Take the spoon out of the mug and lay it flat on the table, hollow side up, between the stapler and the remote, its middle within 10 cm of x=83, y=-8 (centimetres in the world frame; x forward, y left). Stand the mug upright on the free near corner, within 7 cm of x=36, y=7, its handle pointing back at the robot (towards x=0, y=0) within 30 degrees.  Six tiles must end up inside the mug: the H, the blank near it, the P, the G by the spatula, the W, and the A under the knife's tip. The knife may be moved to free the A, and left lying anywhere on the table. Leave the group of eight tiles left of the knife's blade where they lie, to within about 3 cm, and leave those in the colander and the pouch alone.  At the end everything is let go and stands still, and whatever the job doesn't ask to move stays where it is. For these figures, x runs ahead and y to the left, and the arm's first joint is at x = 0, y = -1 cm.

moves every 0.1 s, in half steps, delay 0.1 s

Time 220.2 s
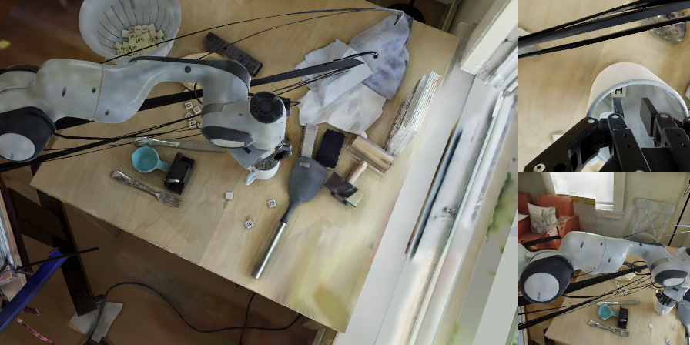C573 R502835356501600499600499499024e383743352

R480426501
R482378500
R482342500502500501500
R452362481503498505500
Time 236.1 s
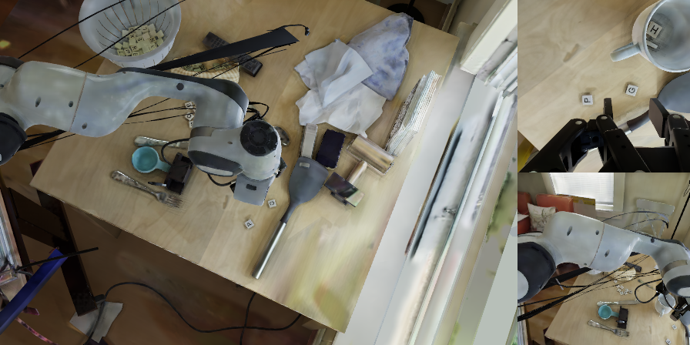C573 R497822331501600499586500551041e380726344

R468576454501492504500
R476556471500492502500
R481558474500492502500
R484556475502492500500
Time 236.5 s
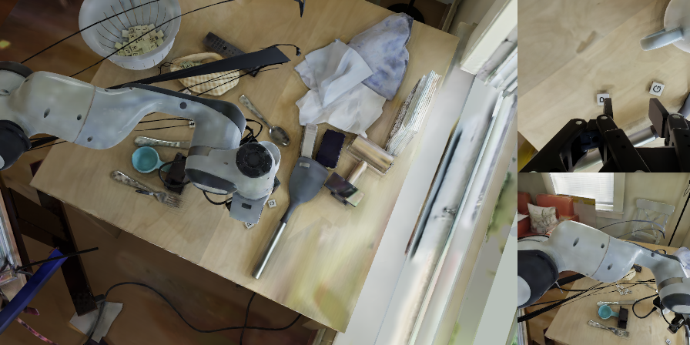C573 R494831326500600499585501552041e381728343

R486556475502492500500
R486552475502492500500
R487538479500494502500
R487528480
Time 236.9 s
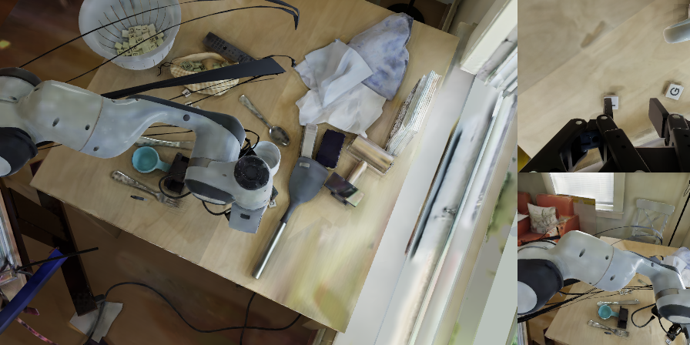C573 R493840322499600499585501553041e383732342

R490520484
R493514487502494500500
R493512487502494500500e499494486
R493512487502494500500
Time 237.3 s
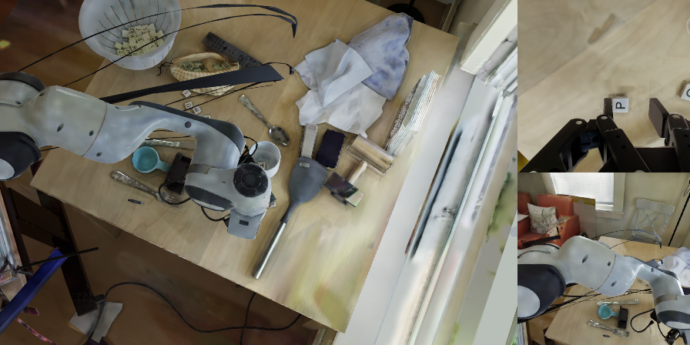C573 R492843320499600499585501553041e383733341

R492512485
R489510482498494500500
R490508484498494500500
R491502490496494501500
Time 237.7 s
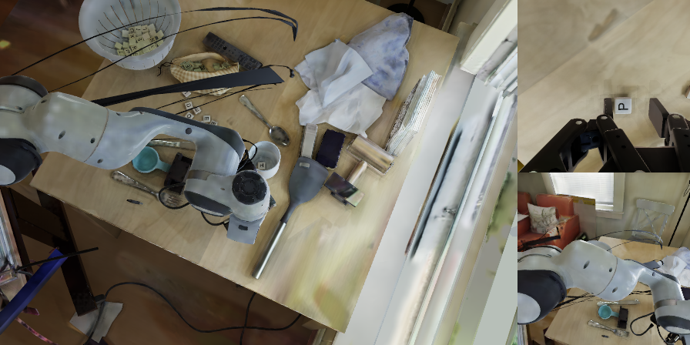C573 R492846319500600501585500553041e383734339

R492500492498492500500
R492496494498492500500
R490496494496492501500
R490494492496494501500
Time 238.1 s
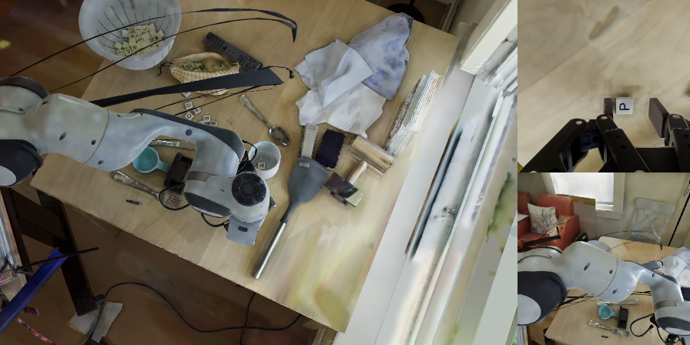C573 R493846319500600501585499553041e384735339

R490494492497494503500
R490496494499494502500
R489496497
R491496498
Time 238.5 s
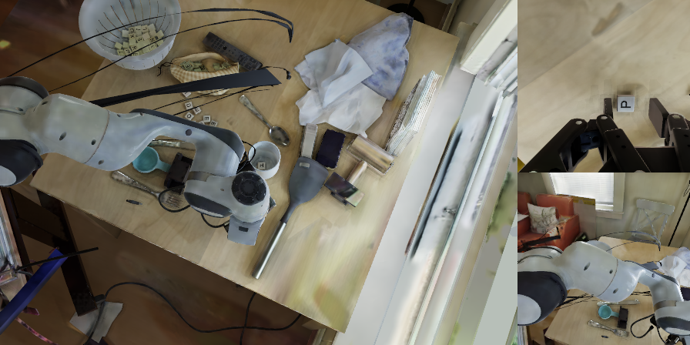C573 R492846318500600499583500556041e383735339

R492494500
R494492501
R495492503
R497492503
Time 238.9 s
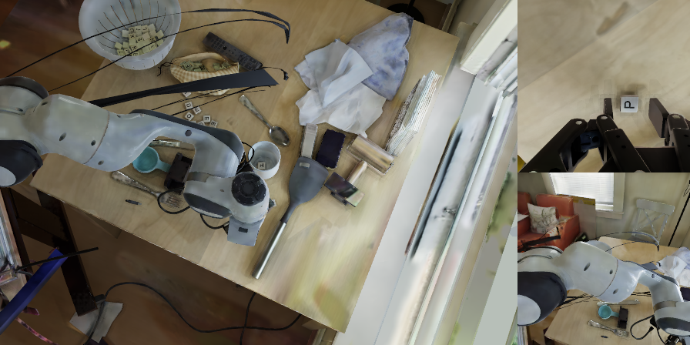C573 R492846318500600500583501556041e383734339

R497494503
hold
hold
hold
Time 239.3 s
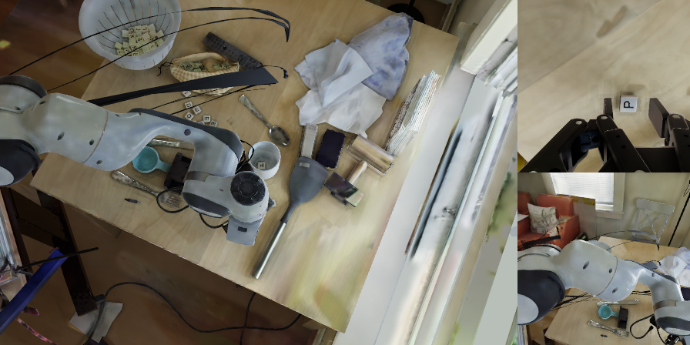C573 R491845318500600500583500556041e383733339

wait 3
R504508499
R506512499
R506514499
R507520496
R509526496
R511526495
R511528495
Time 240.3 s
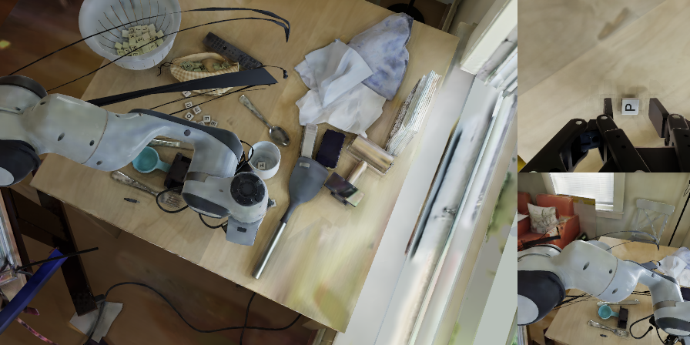C573 R491847318499600501583501556041e383733338

R515530494
R518526496
R519528495
R519530495
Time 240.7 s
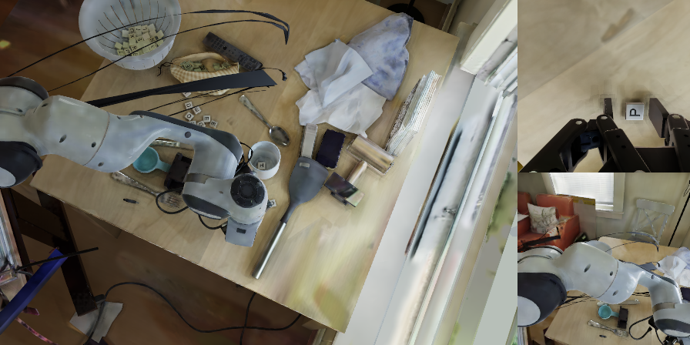C573 R490849318498600501583501556041e383734338

R520528497
R520530497
R520532497
R500500500500500500500
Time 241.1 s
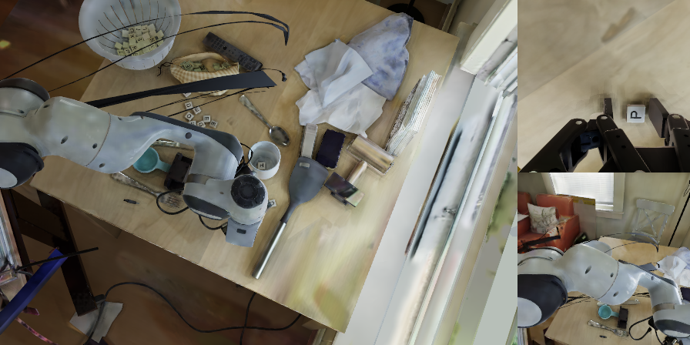C573 R490849318498600501583501556041e384735338

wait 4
R500498500
R500498500500500500460
R500498500500500500460
R500498500500500500460
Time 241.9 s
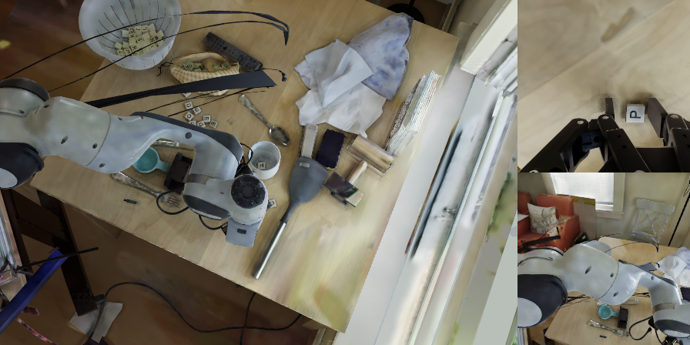C573 R490849318498600501583501556025e384735338

R498500500500500500470
R498502500500500500479
R498502500500500500483
R498502500500500500483
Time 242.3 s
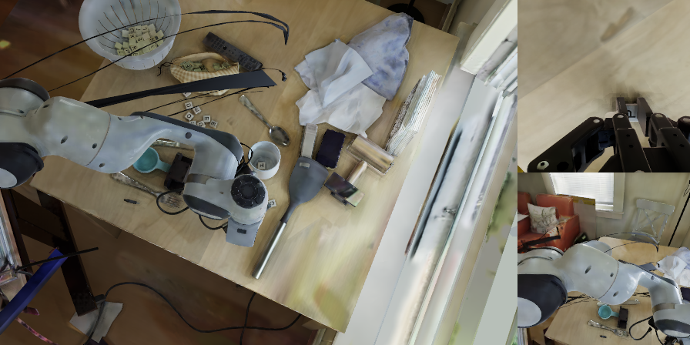C573 R490849318498600501583501556016e384735338

R498502500500500500483
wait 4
R500458500500488500490
R500416502500476500490
R500370502500466500490
R498336500500460502490
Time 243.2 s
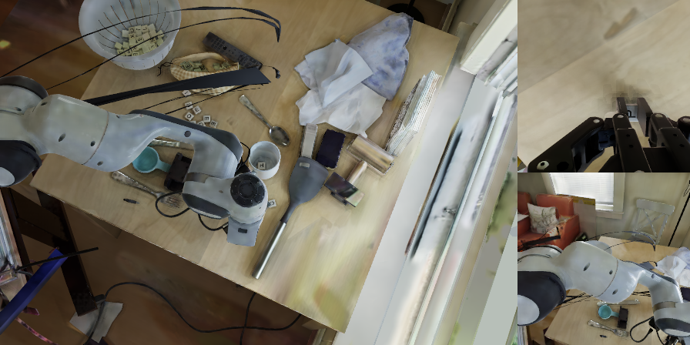C573 R491840318499600501576500565016e382729339

R499336521499454502490
R500352541499450502490
R506406567497454503490
R510454584497460503490
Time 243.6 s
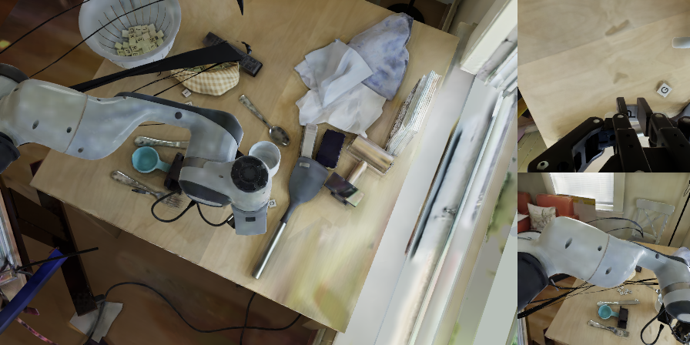C573 R492820323499600502561499579016e379721340

R518490590496466501490
R520506565496476501490
R527506561496476501490
R535506559494476499490
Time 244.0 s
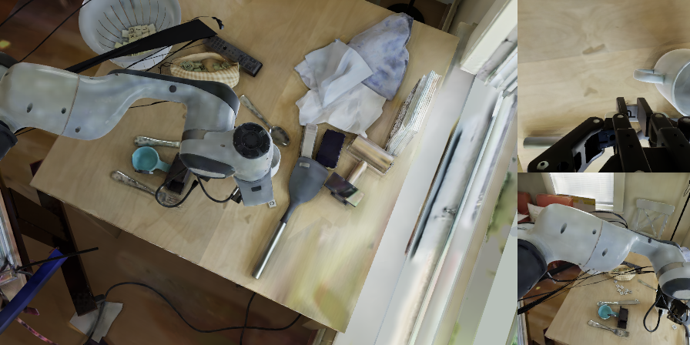C573 R492819339498600502548499588016e378720344

R540506564494474499490
R538506557494478499490
R538508548494480499490
R536506537495484497490
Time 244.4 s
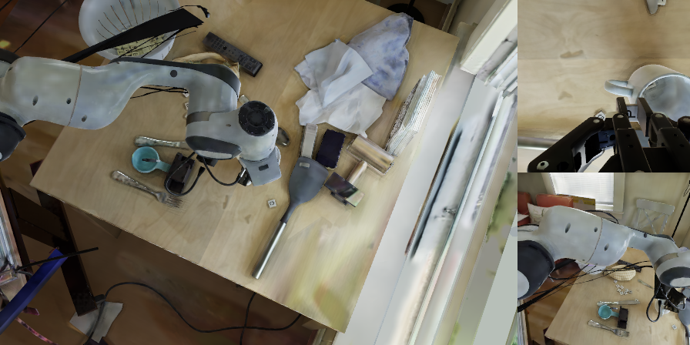C573 R494819348498600502539499592016e379723346

R536506528495486497490
R532504523496488499490
R529504518494490499490
R528502514494492499490
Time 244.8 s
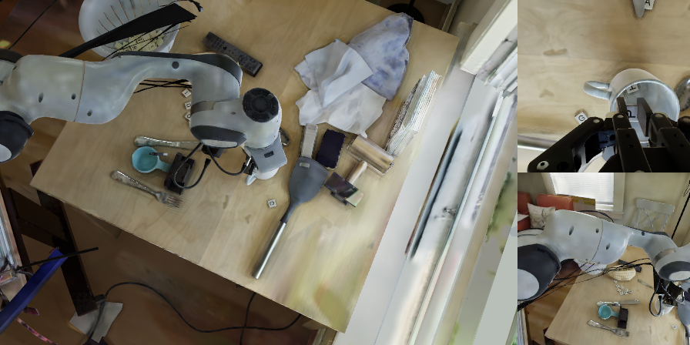C573 R496820354498600502533499594016e380727348

R527504510493492498490
R525504510495494497490
R525504508495494497490
R522502507496494499490
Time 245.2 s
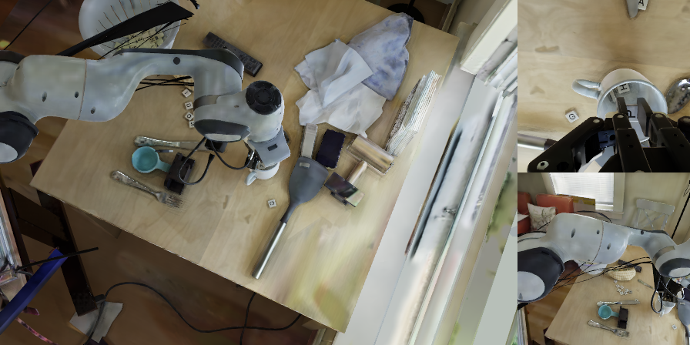C573 R497820357498600502529499596016e381730349

R521502501496496499490
R520502497
R519502493
R516500490
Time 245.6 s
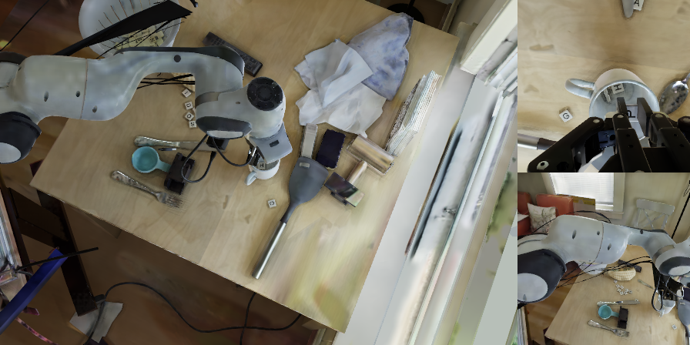C573 R498820358498600502528499596016e381731349

R516500490
R516500490
R519498491
R520492497
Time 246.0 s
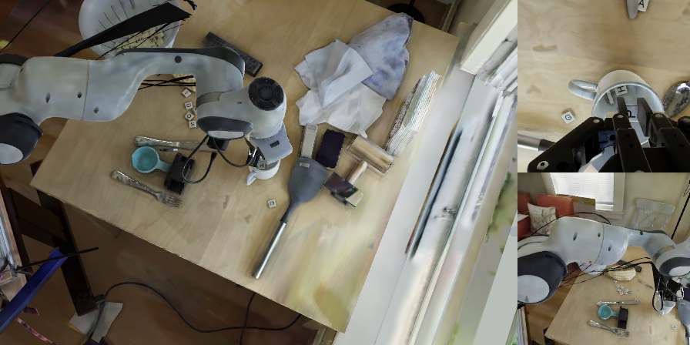C573 R497822357496600500527501596016e382733348

R521484501
R515480505
R510482506
R503490505
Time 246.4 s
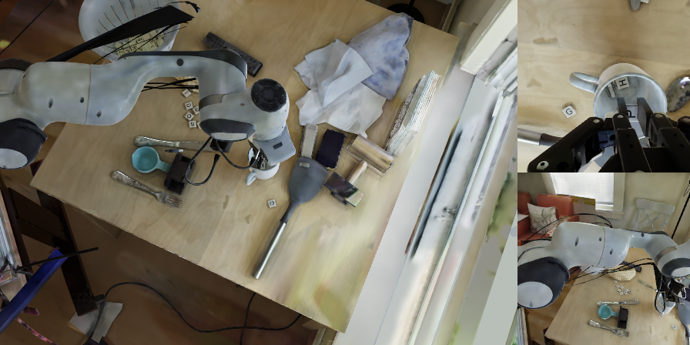C573 R500820357499600500528501596016e383735348

R499498504
R496504501
R496504499
R496504499
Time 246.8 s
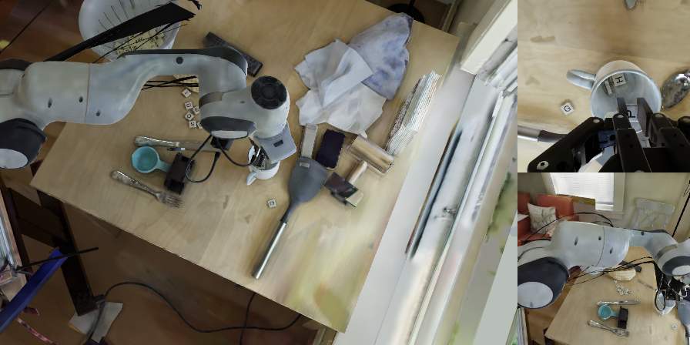C573 R500820357499600500528501596016e383735348

hold
hold
hold
hold
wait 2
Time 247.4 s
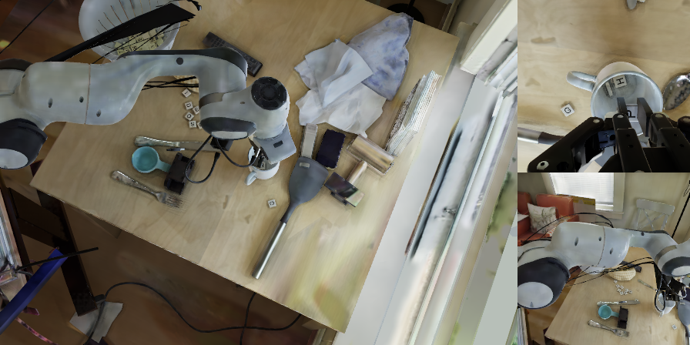C573 R500821357498600500528501596017e383735348

hold
R500496500
R500494500
R508522498499500496490
R513548495
R513568495
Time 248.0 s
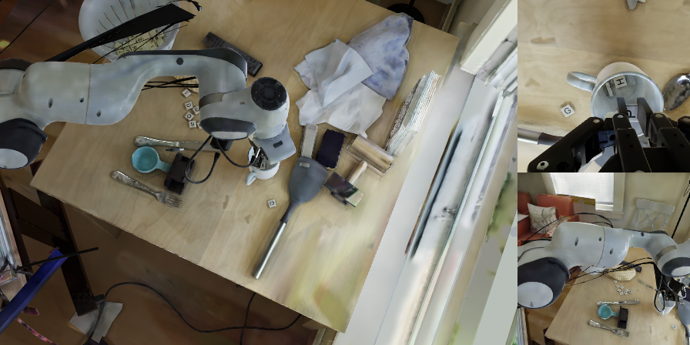C573 R500823357499600499528501596017e383737348

R516580496501498496490
R516572496
R516560498
R515540501
